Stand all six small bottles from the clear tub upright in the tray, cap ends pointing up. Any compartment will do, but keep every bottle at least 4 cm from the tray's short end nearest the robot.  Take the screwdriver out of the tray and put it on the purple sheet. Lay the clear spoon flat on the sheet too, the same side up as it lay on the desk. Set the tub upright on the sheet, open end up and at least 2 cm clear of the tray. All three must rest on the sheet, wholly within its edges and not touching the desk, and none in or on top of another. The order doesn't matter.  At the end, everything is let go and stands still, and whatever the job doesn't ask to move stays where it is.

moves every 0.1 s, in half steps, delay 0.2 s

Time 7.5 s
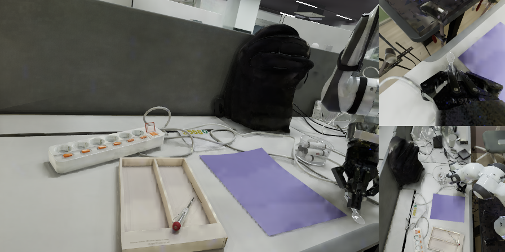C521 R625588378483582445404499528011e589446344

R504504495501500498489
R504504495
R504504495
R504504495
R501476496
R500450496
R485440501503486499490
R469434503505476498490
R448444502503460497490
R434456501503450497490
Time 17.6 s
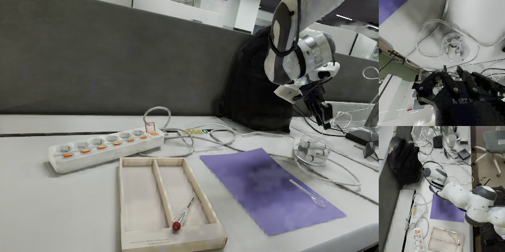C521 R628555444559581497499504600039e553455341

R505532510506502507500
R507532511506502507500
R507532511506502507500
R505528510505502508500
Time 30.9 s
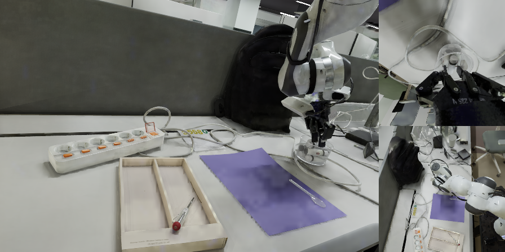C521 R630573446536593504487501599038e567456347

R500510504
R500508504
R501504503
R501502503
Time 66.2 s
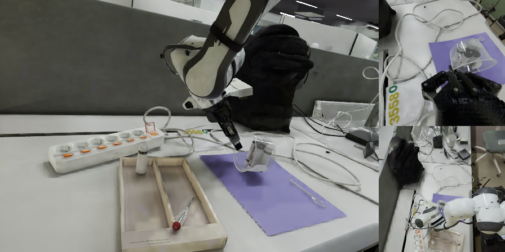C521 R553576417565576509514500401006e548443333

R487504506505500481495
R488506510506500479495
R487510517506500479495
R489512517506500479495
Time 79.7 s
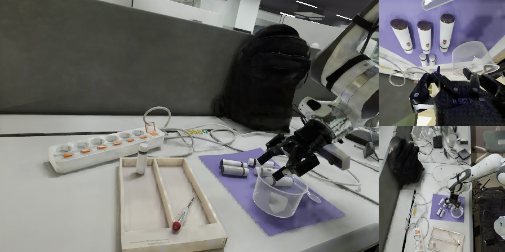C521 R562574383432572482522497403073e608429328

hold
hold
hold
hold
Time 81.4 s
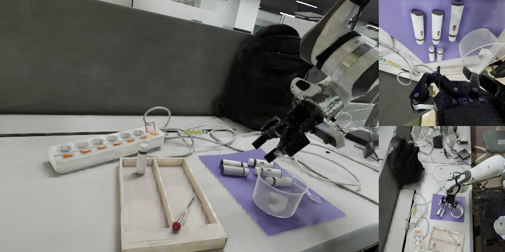C521 R556567390440579488516497401073e600423324

R478546543506512489500
R480542544505510491500
R479538541505508493500
R482532538504508495500
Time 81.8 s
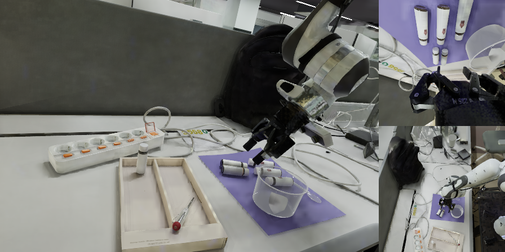C521 R552571393446584492511498401073e597425327

R485530535503506497500
R486530533503506497500
R488530532503506497500
R486530531501506496500
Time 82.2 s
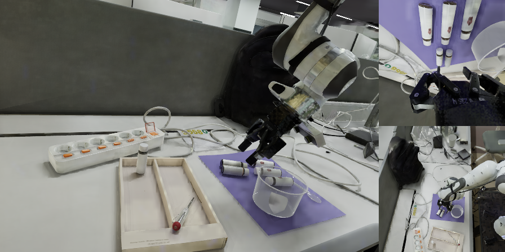C521 R550574396448585495508499400073e595427329

R488528527
R492524523
R495520519
R500518517
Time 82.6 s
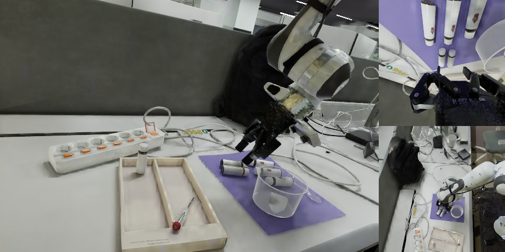C521 R548575398450586496506499400073e594428331

R500518517
R498518516
R497518514
R498514510
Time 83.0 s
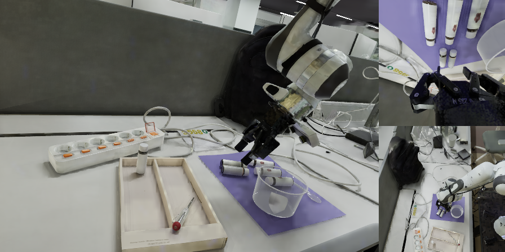C521 R548576399450586497506499400073e594429331

R498508506
hold
hold
R501496498
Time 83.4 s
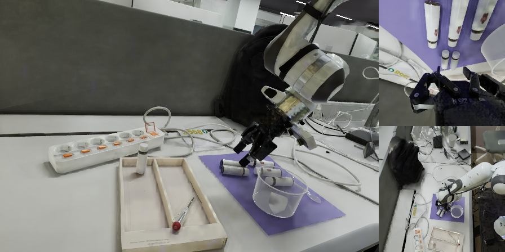C521 R548578401449586497505499400073e595431333

R501496496
R501496496
R500496496
R500496496
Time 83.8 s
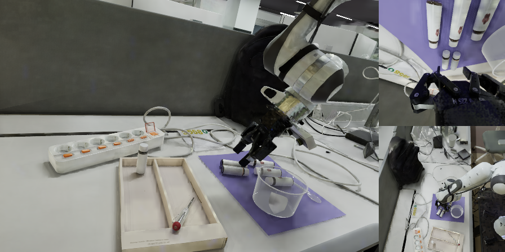C521 R548578401450586497505500400073e595431333

R501496496
R501496496
R501496496
R501496496
R501496496
R503496497
R504496495
R502498494
R501498496
R501500496
hold
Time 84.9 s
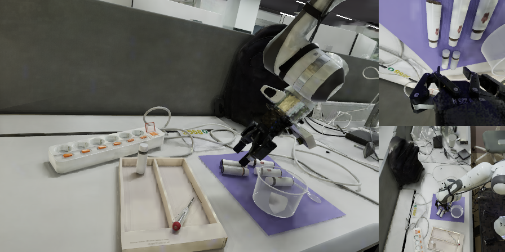C521 R548578401450587497506500400073e594430333

hold
hold
hold
hold
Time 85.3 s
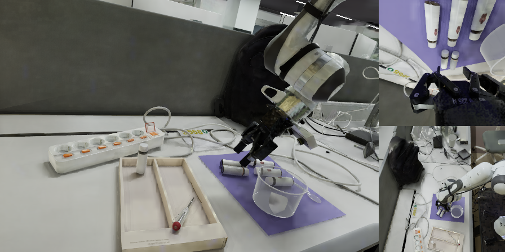C521 R548578400450587497505499400073e595430333

R497512503502498501500
R497524503503496499500
R497526503
R497534503
R496538505
R495538507
R495534509
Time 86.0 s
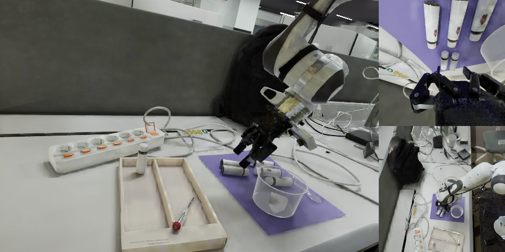C521 R548579400451587497505500400073e595431333

R494532511
R493532512
R493534514501494503500
R492534516
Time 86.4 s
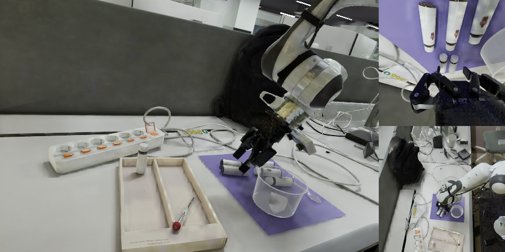C521 R549582399451587497505499400073e595433335

R494530517
R494526515
R496522516
R497520514
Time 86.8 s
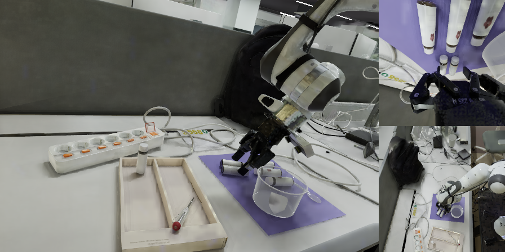C521 R548584399451587496506499400073e596434336

R497518514
R497518514
R498516512
R499514508
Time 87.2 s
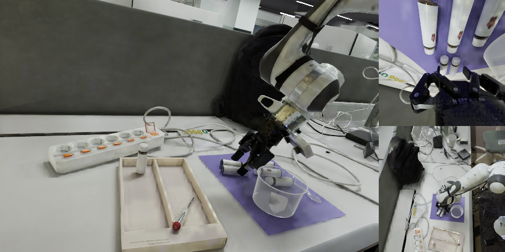C521 R548585400450587496507499400073e596435337

R499508504
hold
hold
R501494498
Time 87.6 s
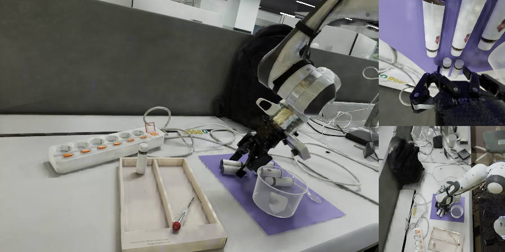C521 R548587401450587496508500400073e596437338

R501494496
R501494496
R501494496
R501494496
R501494496
R501494496
R501494496
R500496496
R500496496
R500498496
R501498496
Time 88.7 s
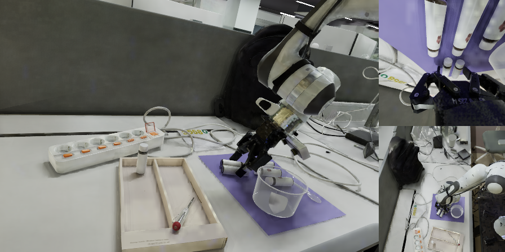C521 R548587401450587496508500400073e595437338

R501500496
R501500496
R501500496500502500460
R501500498500502500460
R500500500500502500460
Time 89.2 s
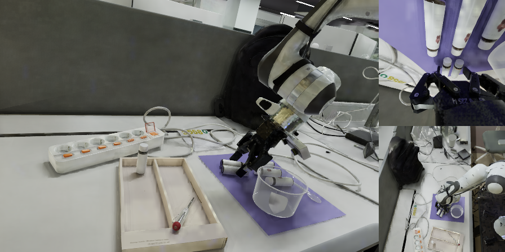C521 R548587401450587496508500400072e595437338

R499500502500502500460
R499500502500502500460
R499502502500502500460
R499502502500502500460
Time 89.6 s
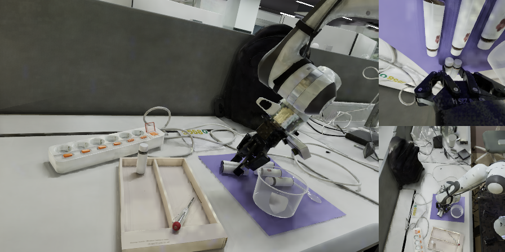C521 R548587401450587496509500400046e595437338

R499502502500502500460
hold
hold
hold
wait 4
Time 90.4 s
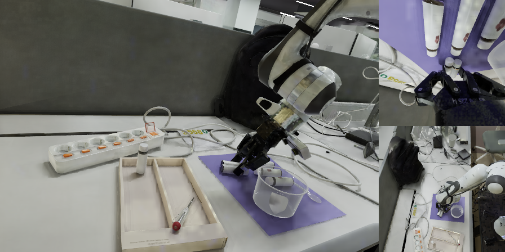C521 R548587401450587496508500400045e595436337

hold
R500472500
R500444500
R493418495504498495490
R484396490505498491490
R466390471511494481490
R450392456516490468490
R440398444520488456490
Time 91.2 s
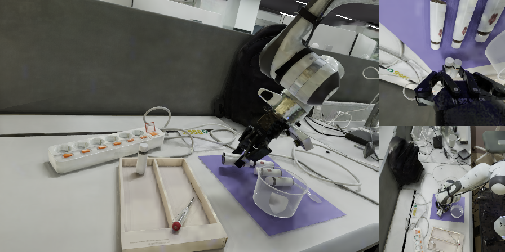C521 R547579402452588498507502400045e593431333

R434402437522486451490
R436410436526486448490
R443416441526486448490
R448428445525486449490
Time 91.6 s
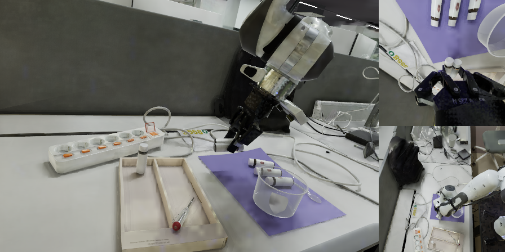C521 R537566396469595505513509401045e580419321

R448438449524488451490
R448454451524488451490
R446466455524490451490
R446478455520490450490
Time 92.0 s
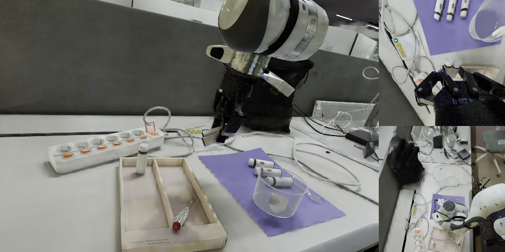C521 R527558388494599515524516404045e568412308

R448482462521490448490
R446482472522490446490
R443484481523490444490
R440492489523490444490
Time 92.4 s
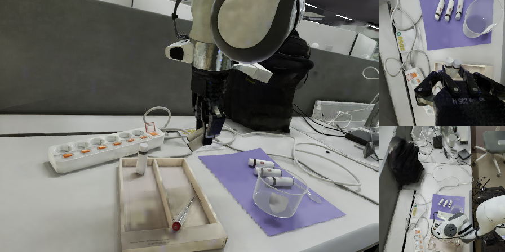C521 R519556378513597523533517407045e562411301

R435502491523490444490
R431512492521490442490
R428520493521490442490
R424526493521490442490
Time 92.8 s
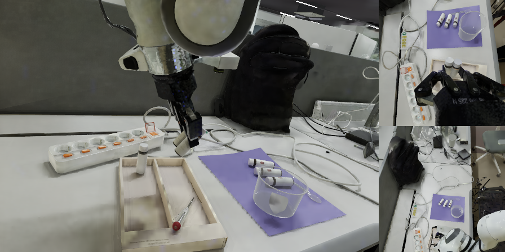C521 R510555369538587532543514411045e552414297

R422532493521490442490
R421536494521492442490
R421538494521492442490
R431546502520494452490
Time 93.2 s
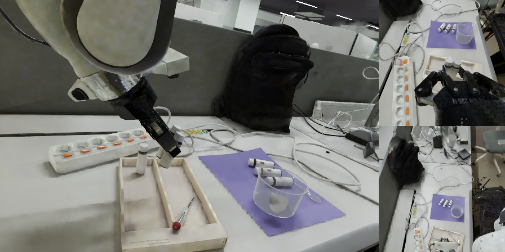C521 R501559362557572539550506414045e536424297

R442554508517494459490
R462540518514498473490
R476538525511498483490
R485530529510500491490
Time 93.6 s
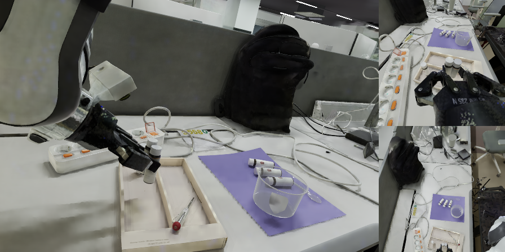C521 R493566358570556544554499416045e522438296

R490524528509500493490
R492514527508500495490
R493512525508500495490
R494510523510500495490
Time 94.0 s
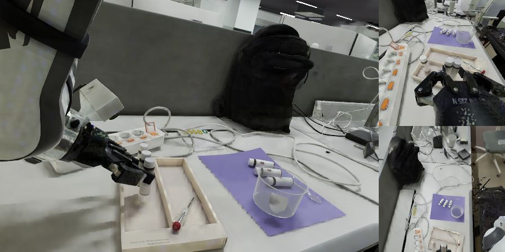C521 R492573358572553545554498416045e517446297

R494510523510500495490
R492506521510498497490
R492508523508498496490
R492508523508498496490
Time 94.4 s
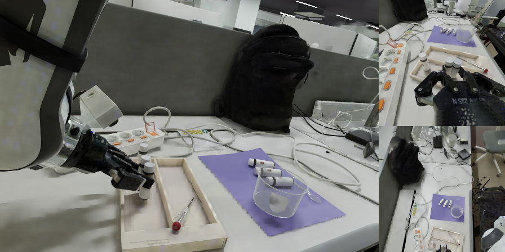C521 R492576359572553545554497416045e516449298

R490512522510498497490
R490510522510498497490
R490504522510498497490
R490502522509498499490
